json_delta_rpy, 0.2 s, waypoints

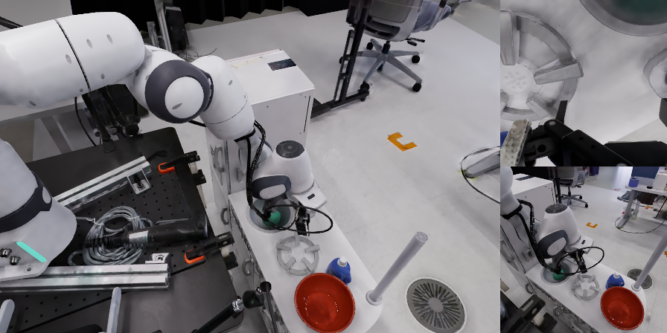R 660 20 48, 23 -10 -97, 56 83 5, 88. Camera 288 -472 965, 22 63 -74, 94 -33 0

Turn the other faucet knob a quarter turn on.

{"arm": {"position": {"x": 16.1, "y": 3.0, "z": -7.2}, "rotation": {"roll": 0.5, "pitch": 0.5, "yaw": -0.7}}}
